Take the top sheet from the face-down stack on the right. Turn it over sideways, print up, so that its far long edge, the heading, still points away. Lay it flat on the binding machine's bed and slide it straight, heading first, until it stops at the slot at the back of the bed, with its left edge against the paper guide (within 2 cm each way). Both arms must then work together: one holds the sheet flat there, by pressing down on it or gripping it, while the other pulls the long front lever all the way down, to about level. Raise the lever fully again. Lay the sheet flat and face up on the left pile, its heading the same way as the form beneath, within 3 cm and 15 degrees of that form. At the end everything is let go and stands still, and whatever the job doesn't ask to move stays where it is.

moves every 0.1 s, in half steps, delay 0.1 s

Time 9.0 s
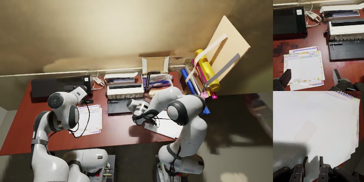C556 R551800360563575480570434472027e571656329 L420710369500588548600500500089e436667219

R476510482493506507500
R476510482493506507500
R476510482493506507500
R481496492493506507500
R486484503493506507500
R457482504490506497500
R431482505487504489500
R430486499485502489500
R412496496483502484500
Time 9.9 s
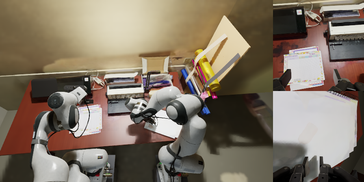C556 R548798362565573479568432472027e569658331 L420710369500588548600500500089e436667219

R406502491484504480500
R420502492486506481500
R412502494484506480500
R414502494484506480500
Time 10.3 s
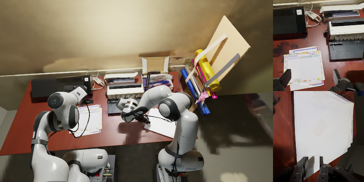C556 R536798363572565477561424476027e560667339 L420710369500588548600500500089e436667219

R428498493486508483500
R453510491489508489500
R479518488490508495500
R502520484492508499500
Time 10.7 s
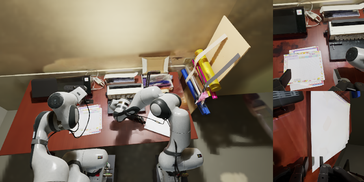C556 R527800363578558476554419479027e551676344 L420710369500588548600500500089e436667219

R516516481494508501500
R518508482496508502500
R516502481496506504500
R516498479498504504500
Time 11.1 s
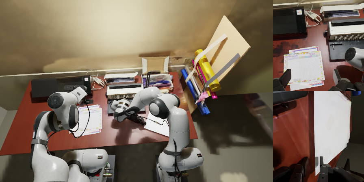C556 R529803362578556473552417480027e550679346 L420710369500588548600500500089e436667219

R514498479497504506500
R518498478497504506500
R522498476497504506500
R527498474497504506500
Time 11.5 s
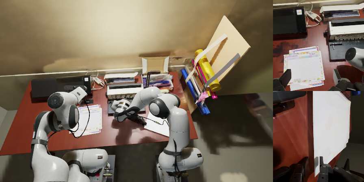C556 R530803362579555473552417480027e551679346 L420710369500588548600500500089e436667219

R527498474497504506500
R522498476497504506500
R516498479497502506500
R512498481499502508500
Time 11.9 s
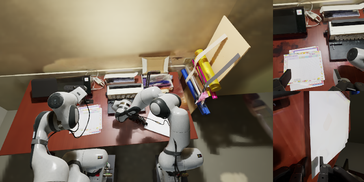C556 R533803361579555472551416480027e552678346 L420710369500588548600500500089e436667219

R510498481499502508500
R510498483499502508500
R510498483499502508500
R508498483497502506500
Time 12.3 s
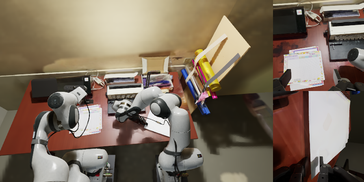C556 R533803361578556472552417480027e552677345 L420710369500588548600500500089e436667219

R508498483497504506500
R504498484498504504500
R501498488
R499498492
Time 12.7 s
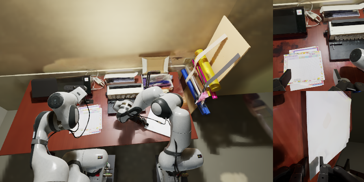C556 R534803360577557472553418479027e553676345 L420710369500588548600500500089e436667219

R497498494
R494498495
R494498495
R494498495498500502473
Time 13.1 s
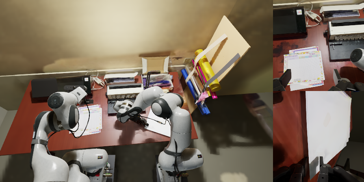C556 R534803359577557472553418479027e553675344 L420710369500588548600500500089e436667219

R496498496498500502473
R496498498498500502474
R500492502498498500490
R497492506498500500490
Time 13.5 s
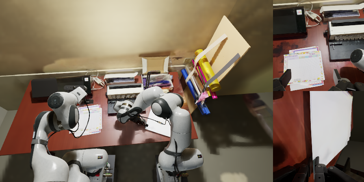C556 R534804358577557471554418479011e554675344 L420710369500588548600500500089e436667219

R497492506498500500490
R497492506
R497494506
R497494506
R497496506
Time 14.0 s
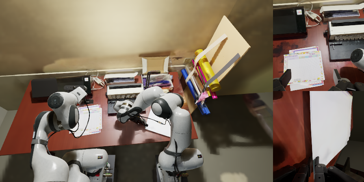C556 R534803358576558470554418479010e554675344 L420710369500588548600500500089e436667219

R498452504500498500490
R498406502502498502490
R498364502504498504491
R502340502505498507491
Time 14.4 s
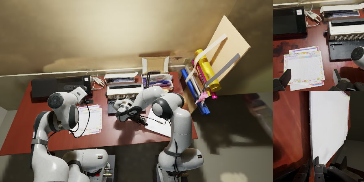C556 R533797359576557469554418480009e554671341 L420710369500588548600500500089e436667219

R510332499507496507492
R516336496508496505494
R519342492508496505495
R519346492508498505500
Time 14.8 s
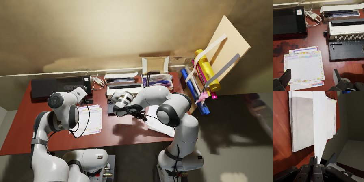C556 R531772360573561470557421480003e557657328 L420710369500588548600500500089e436667219

R517396494506498503500
R517442494
R517484494
R515506491
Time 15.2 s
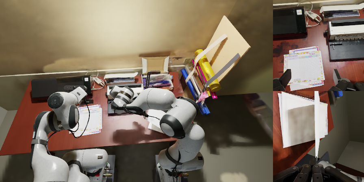C556 R532755360572564473560423478002e558648314 L420710369500588548600500500089e436667219

R513510493
R508508497
R504506500
R500504502
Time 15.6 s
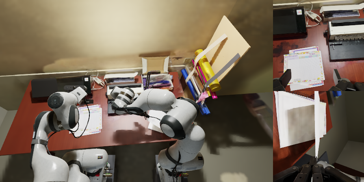C556 R534756359573562472559422479002e558648313 L420710369500588548600500500089e436667219

R498504504
R496504504
R498502502
hold
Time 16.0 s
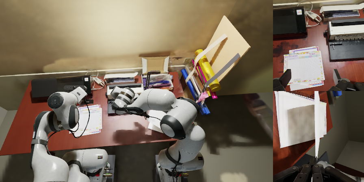C556 R534756359573563472559422479002e558648313 L420710369500588548600500500089e436667219

hold
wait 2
R495472506505498513499
R489444511507496527499
R491438509507496527499
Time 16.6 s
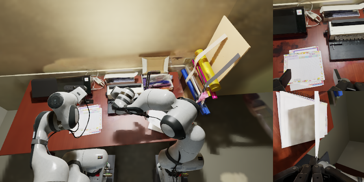C556 R533756359571565473561424478002e558647311 L420710369500588548600500500089e436667219

R495416508511492535499
R496406504512488539499
R494402501514486546499
R496400504516486548499
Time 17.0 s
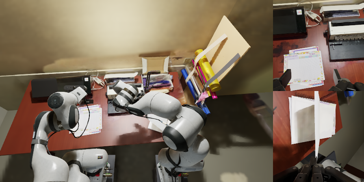C556 R529747362558578476574437476002e559643297 L420710369500588548600500500089e436667219

R497406506515486552499
R495414508515486552499
R493428509513486553499
R487438507513486553499
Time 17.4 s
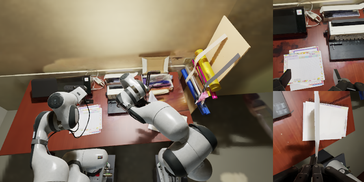C556 R528734364538591484588459476002e558641275 L420710369500588548600500500089e436667219

R481452506511484555499
R478460504511484555499
R476470502509482555499
R474476502509482557499
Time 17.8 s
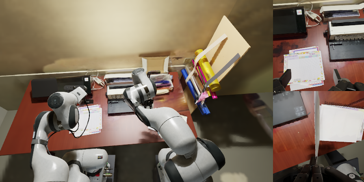C556 R526729367514598490596484478002e560642264 L420710369500588548600500500089e436667219

R474484500509484553499 L508530499497502490460
R476488500509484549499 L516558498492504479460
R476490496508486543499 L522578498489506471460
R476494496508486541499 L532590501489508465460
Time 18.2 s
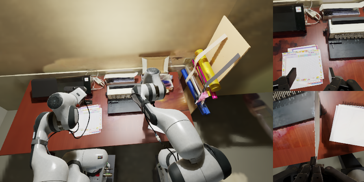C556 R523728368491599492598508483002e563642260 L420714368503589546600497501065e435667219

R474496498508486541499 L540594506489510463469
R474496498508486541499 L541588508489510465480
R474502498508486541499 L541588508489510463495
R474504498510486543499 L541588508489510463500
